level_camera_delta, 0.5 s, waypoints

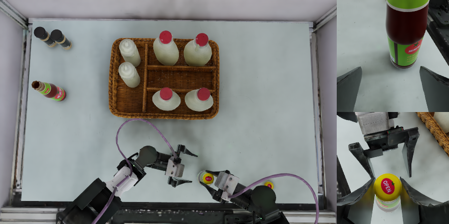R 116 834 -116, -83 38 40, 46 7 88, 33. L 83 954 -100, 96 12 -24, -23 -6 -97, 85. Camera 1008, 0 99 11, 100 0 0

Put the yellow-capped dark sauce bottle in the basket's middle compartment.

R501443518509495502487 L437488521504484496501
